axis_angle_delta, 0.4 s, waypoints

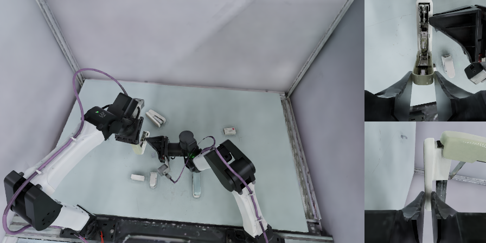R 346 128 95, -1 99 -12, -12 12 99, 9. L 297 167 197, 42 -13 -90, -17 -98 6, 28. Camera -84 -28 938, 54 2 -84, 7 -100 2

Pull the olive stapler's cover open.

right position: 0.2 0.0 0.5; rotation: 0.39 -0.42 -0.82 1.6; gripper: 0.0
left position: -3.2 0.3 -1.0; rotation: 0.28 0.85 -0.44 2.9; gripper: 2.4
